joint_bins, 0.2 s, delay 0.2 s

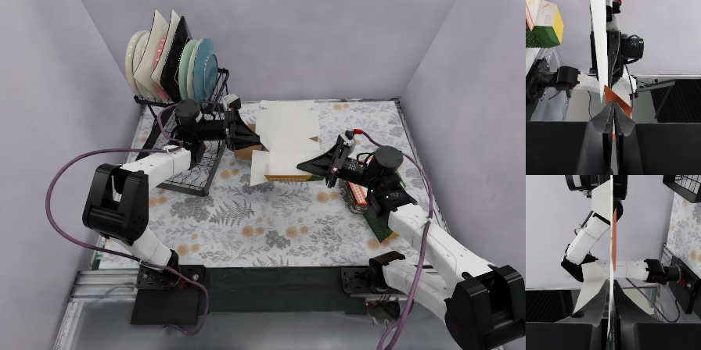R joints 18 57 30 26 -48 91, 223 -72 293, 40 92 -2, -2 -1 -100, 2. L joints -17 95 57 41 73 -95, 302 38 299, 3 -100 2, 2 2 100, 0. Camera -140 6 849, 52 3 -86, 2 -100 -2

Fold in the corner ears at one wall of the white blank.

128 128 128 128 128 128 0 128 129 128 131 128 126 0
